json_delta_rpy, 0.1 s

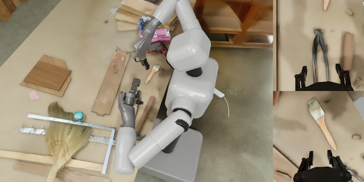R 301 -226 113, -8 -23 -97, -82 56 -6, 36. L 281 33 73, 5 -50 -86, -99 -12 1, 72. Camera 46 644 1210, 19 -51 -84, -94 -34 0

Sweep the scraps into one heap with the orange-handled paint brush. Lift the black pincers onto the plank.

{"right": {"position": {"x": -1.0, "y": 1.2, "z": -2.7}, "rotation": {"roll": -0.9, "pitch": 0.7, "yaw": 3.7}}, "left": {"position": {"x": 0.0, "y": -0.4, "z": -0.6}}}
